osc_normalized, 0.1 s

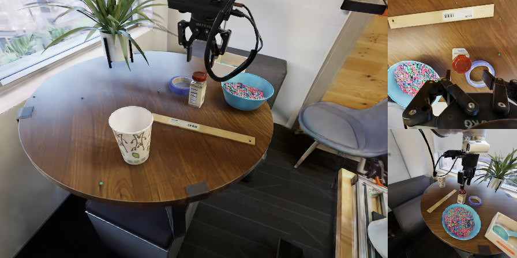R 683 -4 141, 0 -2 -100, 98 19 0, 66. Camera 422 506 390, 33 -67 -66, -85 -52 10

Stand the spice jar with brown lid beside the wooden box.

[0.001, -0.005, 0.000, 0.000, 0.000, 0.000, -0.50]
